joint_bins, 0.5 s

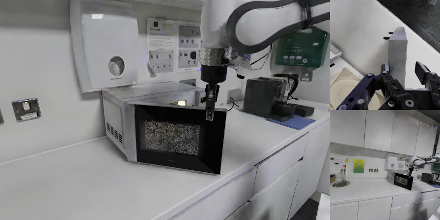R joints 13 -13 3 -121 -9 110 -8, 490 101 238, 8 -14 -99, -44 88 -17, 48. Camera 193 644 442, 64 -70 -30, -74 -68 0

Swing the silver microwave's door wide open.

133 134 146 136 133 118 186 144
